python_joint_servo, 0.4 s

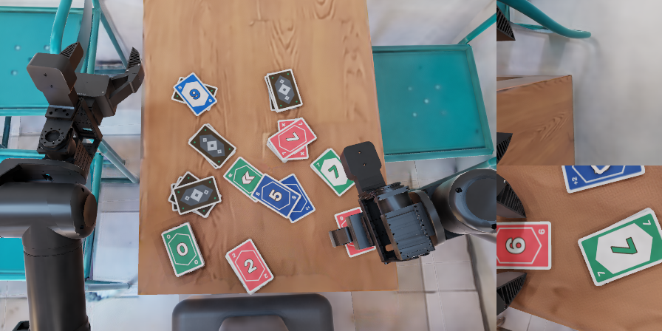R joints -42 -66 71 -129 -136 42 -75, 236 -202 8, 1 0 -100, 25 -97 0, 61. L joints -1 10 1 -117 9 41 -6, 578 232 118, 94 -15 -29, -15 -99 1, 94. Camera 189 -1 750, 24 -1 -97, -4 -100 0
right.servo_j([-0.735, -1.147, 1.240, -2.254, -2.380, 0.726, -1.311])
right.gripper.move(0.061)
left.servo_j([-0.021, 0.181, 0.021, -2.046, 0.161, 0.709, -0.100])
left.gripper.move(0.094)

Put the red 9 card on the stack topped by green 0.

right.servo_j([-0.737, -1.146, 1.242, -2.244, -2.389, 0.732, -1.309])
right.gripper.move(0.050)
